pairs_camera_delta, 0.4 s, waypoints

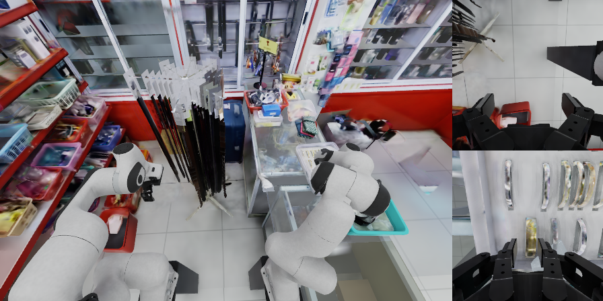R 646 189 1156, 1 63 77, 100 -6 3, 28. L -356 202 884, 3 64 76, 4 76 -64, 85. Camera 1125, -1 -62 -78

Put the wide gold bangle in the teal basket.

R: position x=+6 y=+5 z=+25 rotation rx=+0.6 ry=+0.3 rz=+0.4 grip=+1
